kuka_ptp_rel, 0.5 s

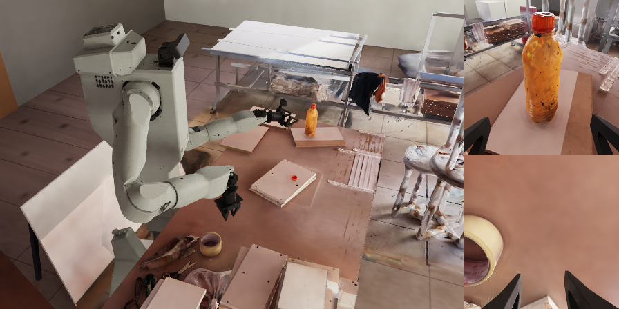R joints -51 -72 83 124 23 -14 70, 377 -258 117, 1 1 -100, 75 66 2, 38. L joints 6 4 26 -91 2 20 0, 640 558 161, 87 44 -21, 45 -89 0, 89. Camera 550 -1527 1307, -10 82 -56, 99 12 0

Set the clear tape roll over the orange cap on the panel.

R: PTP_REL {A1 2.08, A2 -6.65, A3 1.26, A4 1.84, A5 0.67, A6 3.31, A7 -4.64}
R: GRIP(37.3)
L: PTP_REL {A1 -0.06, A2 -0.03, A3 0.10, A4 0.16, A5 -0.03, A6 -0.60, A7 -0.07}
L: GRIP(90.0)
